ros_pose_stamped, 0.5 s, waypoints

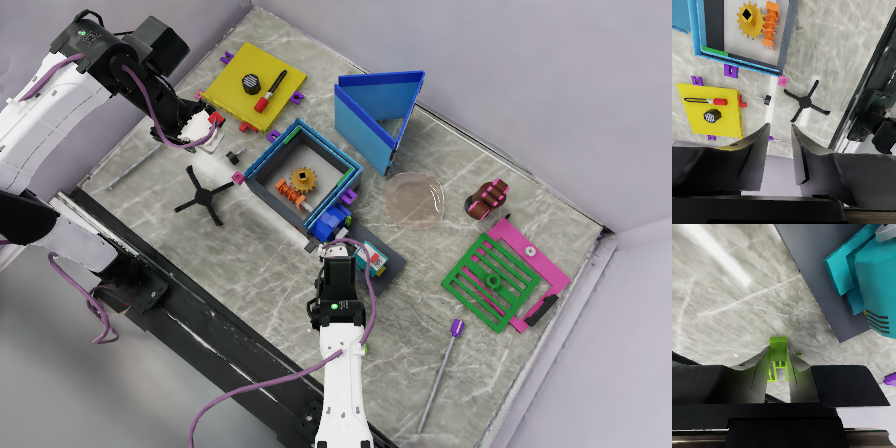R 224 -142 27, 15 18 -97, 75 -66 0, 25. L 315 267 222, 7 -43 -90, -99 -13 -1, 34. Camera 201 -149 883, 20 15 -97, 58 -81 0
right_pose: {position: {x: 0.2237, y: -0.1419, z: 0.0266}, orientation: {x: -0.904, y: -0.410, z: -0.107, w: 0.048}}
right_gripper: {position: 0.0253}
left_pose: {position: {x: 0.3153, y: 0.2668, z: 0.2225}, orientation: {x: 0.734, y: -0.643, z: 0.171, w: 0.141}}
left_gripper: {position: 0.0344}

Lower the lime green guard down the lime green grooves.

right_pose: {position: {x: 0.2114, y: -0.1564, z: 0.0336}, orientation: {x: -0.785, y: -0.607, z: -0.098, w: 0.075}}
right_gripper: {position: 0.0113}
left_pose: {position: {x: 0.3151, y: 0.2667, z: 0.2225}, orientation: {x: 0.734, y: -0.642, z: 0.171, w: 0.141}}
left_gripper: {position: 0.0342}
